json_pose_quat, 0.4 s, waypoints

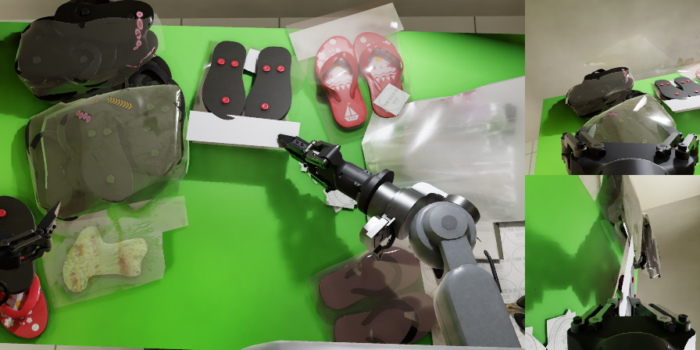R 436 -18 56, 55 76 -34, 34 18 93, 15. L 293 331 232, 79 -22 -58, -27 -96 -1, 89. Camera 120 7 1086, 24 1 -97, 3 -100 0
{"right": {"position": [0.436, -0.018, 0.056], "rotation": [0.128, 0.316, 0.757, 0.558], "gripper": 0.015}, "left": {"position": [0.293, 0.331, 0.232], "rotation": [0.058, 0.880, -0.124, 0.455], "gripper": 0.089}}

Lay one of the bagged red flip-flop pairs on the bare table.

{"right": {"position": [0.436, -0.018, 0.058], "rotation": [0.125, 0.318, 0.755, 0.560], "gripper": 0.000}}
